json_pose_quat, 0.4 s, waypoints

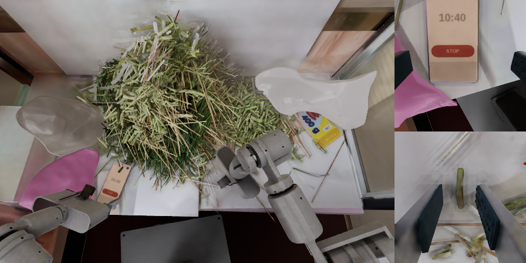R 413 -307 20, -1 -1 -100, 91 41 -1, 30. L 423 133 75, 26 -14 -96, -46 -89 0, 94. Base. Camera 332 -197 776, 35 -3 -94, -16 -99 -3
{"right": {"position": [0.413, -0.307, 0.020], "rotation": [0.001, -0.543, -0.840, 0.004], "gripper": 0.030}, "left": {"position": [0.423, 0.133, 0.075], "rotation": [0.037, 0.960, -0.236, 0.144], "gripper": 0.094}, "base": [0.000, 0.000, 0.000]}

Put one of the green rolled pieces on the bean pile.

{"right": {"position": [0.412, -0.307, 0.009], "rotation": [0.002, -0.543, -0.840, 0.002], "gripper": 0.017}, "left": {"rotation": [0.038, 0.960, -0.235, 0.145]}}
